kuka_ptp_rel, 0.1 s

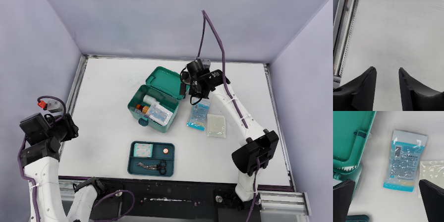R joints 28 121 118 -61 16 30, 438 -104 175, 50 -4 -86, -10 -100 -1, 91. L joints 31 58 48 -38 10 10, 243 424 175, 66 20 -72, 28 -96 0, 34. Camera 49 10 866, 39 2 -92, 5 -100 0

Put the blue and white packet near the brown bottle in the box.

R: PTP_REL {A1 -0.62, A2 -0.25, A3 -4.11, A4 3.39, A5 -0.16, A6 -0.69}
R: GRIP(92.2)
